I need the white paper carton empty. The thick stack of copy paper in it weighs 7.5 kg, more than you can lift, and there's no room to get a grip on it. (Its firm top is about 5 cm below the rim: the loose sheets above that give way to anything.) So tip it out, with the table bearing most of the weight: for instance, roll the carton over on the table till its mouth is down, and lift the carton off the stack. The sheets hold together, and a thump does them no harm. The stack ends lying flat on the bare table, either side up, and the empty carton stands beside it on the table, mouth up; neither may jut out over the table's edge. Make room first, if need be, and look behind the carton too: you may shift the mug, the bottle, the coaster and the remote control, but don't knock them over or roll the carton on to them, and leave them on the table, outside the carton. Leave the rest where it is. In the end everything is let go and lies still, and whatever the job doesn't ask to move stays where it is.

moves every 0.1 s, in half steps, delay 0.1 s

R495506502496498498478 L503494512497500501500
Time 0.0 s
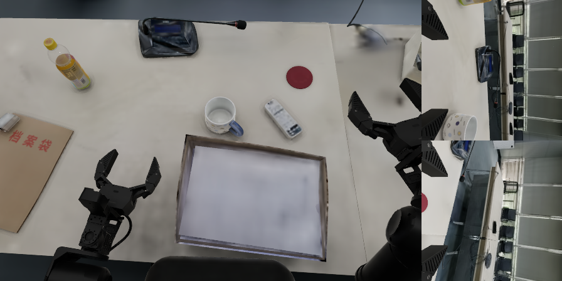C570 R586640334479520596597494523108e575677213 L444683311520523595598499479108e418662165

R491512505495498498477 L505488524493498501500
R482520510491496496481 L511470544490498502500e458530558
R478530514485494493491e544486509 L515460559488498503500e453544589
R478524514488492492500e548484511 L516456558491500505500
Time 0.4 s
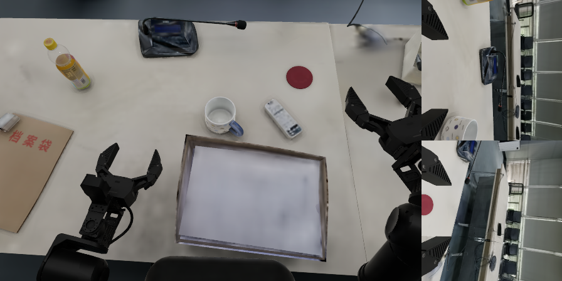C570 R584644335477526594597493525086e578676214 L445682316518532593598498481108e415666173

R479526512486492492500 L516454558491500505500
R474532514484492493500 L516456562487498505500
R471530515484492491500 L517446569488496503500
R470536517483492490500 L525448566484496502500e552540686
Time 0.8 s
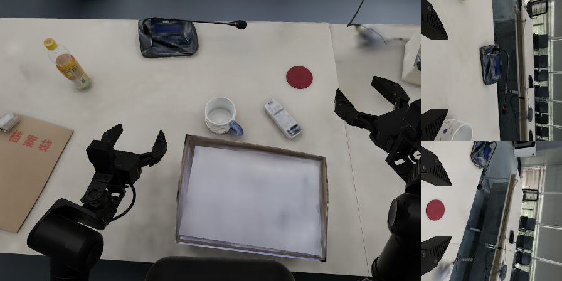C570 R579651338474538589595491531085e586673217 L449677327516544589598499482108e415677197

R468540516480490491500 L534450566481496503500e553512704
R476528513485492493500 L518460552489496504500
R474530510485490493500 L526468545483494503500
R468546508480488491500 L545486536470492504500e478448641
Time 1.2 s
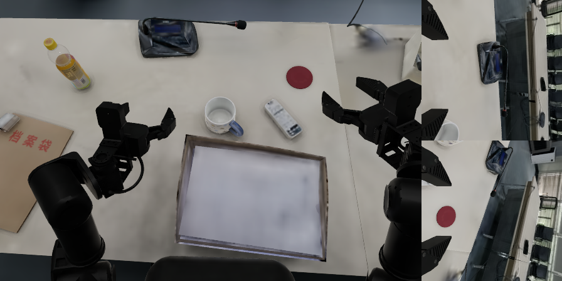C570 R574658340472550582592490538085e592669224 L455670337513554583599499485108e421679230

R465552504476488489500 L564488533458492505500e388396656
R466552502476488489500 L575494529448490507500e325326673
R469552497476486489500 L565522516439488514500e331274674
R471554491476486489500 L546544510436482519500e393264658
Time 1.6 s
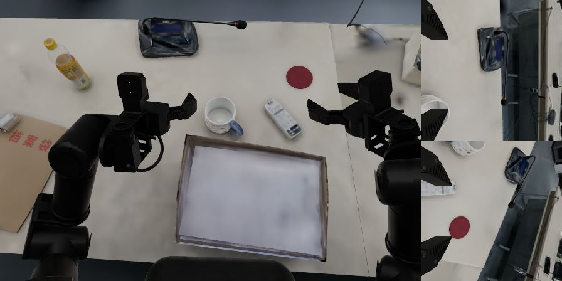C570 R568668341470563572589491545085e597664231 L469663342516563576599494484108e410668249

R477552487478488490500 L532556508443478520500e460300627
R484550486478488490500 L528554506452476520500e507344602
R493532492485492493500 L517536510471484515500e524404564
R490530493487494494500 L531528503485494509500
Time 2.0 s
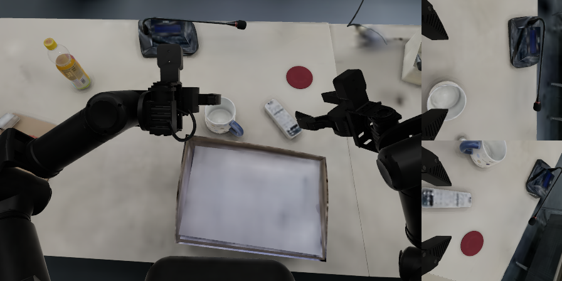C570 R562679338467576557583494556085e605656236 L481671341506587549600496494108e400635273

R485536489485492493500 L546536490484494502500
R486538487484490493500 L557542482480494500500e548482530
R492520494491494496500 L529522493488496501500e526472520
R495516498493496497500 L523518497492498503500
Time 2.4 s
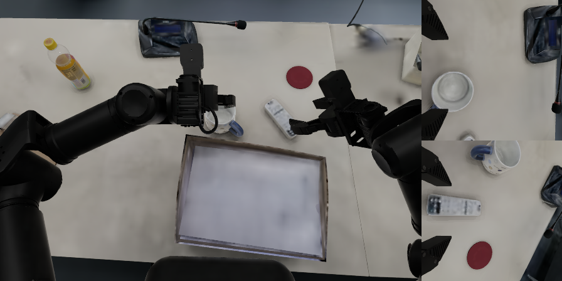C570 R559687335468583546579497561085e608650240 L491678340501593537600499499108e409629280

R494520495493496497500 L527522494491496500500
R492520494493496497500e511476514 L532526488491498500500
R494514495493496497500e514472513 L522524490493498501500e518474513
R501510498495498496500 L519520491493498501500e513464515
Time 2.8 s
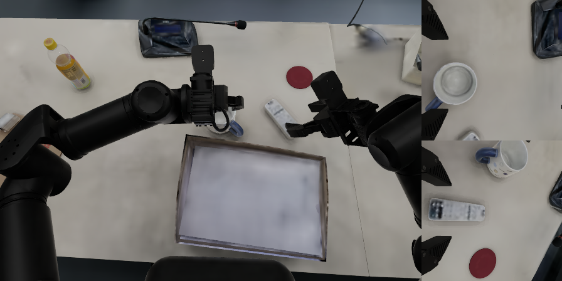C570 R557691334468586541577499564085e609647242 L496683338500595532600499501108e414628282

R496508498496498498500 L509510500497498503500
R496506498 L507506499
R498504499498498499500e515476507 L507506499498498499500e506472507
R498506499496498498500e517470506 L512508497496498500500e508464510
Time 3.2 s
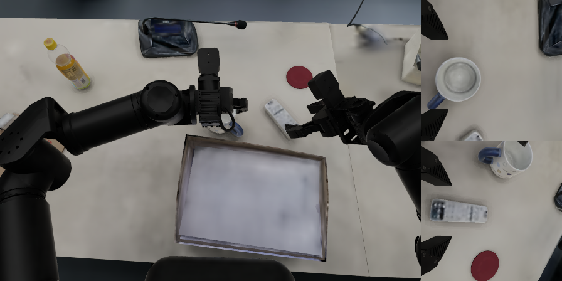C570 R557692334468587538576500565085e610645244 L498685337500596529600500503108e416624284

R504508500 L509506500
R498506499498498499500 L512508499497500501500
R496506498 L508508497
Re510480507 L505504498e505474504
